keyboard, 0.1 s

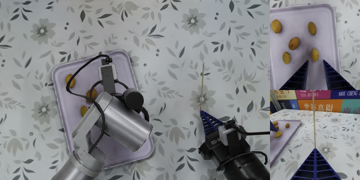R 172 1085 224, -45 32 83, 89 6 46, 2. L -49 1098 250, -6 93 37, 98 -1 18, 37. Camera 1151, 0 97 26, 100 0 0

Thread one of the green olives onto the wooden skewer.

R> x2 L> d1 f1 s1 q1 x1
